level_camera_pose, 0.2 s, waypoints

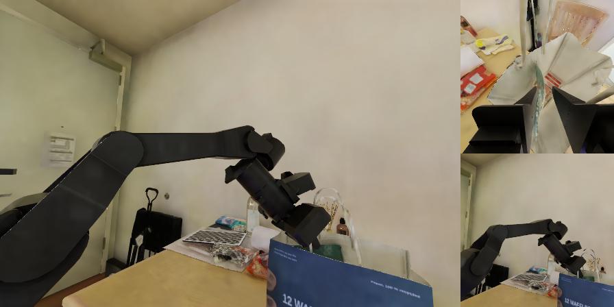R 159 133 347, 69 72 7, 13 -3 -99, 25. Camera 398, 0 -9 100, 100 -3 0
R540533337569572507513497401025

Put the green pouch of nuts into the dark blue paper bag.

R536527337569572507513496401025
